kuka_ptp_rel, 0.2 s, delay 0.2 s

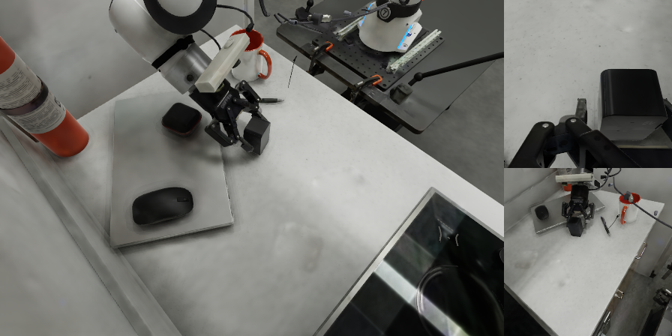R joints -16 46 9 -83 35 98 46, 624 67 37, -28 71 -64, 93 36 -1, 68. Camera 861 312 530, -32 -35 -88, -74 67 0

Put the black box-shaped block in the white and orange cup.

PTP_REL {A1 0.26, A2 0.04, A3 -0.32, A4 0.08, A5 0.19, A6 -0.05, A7 -0.09}
GRIP(67.9)
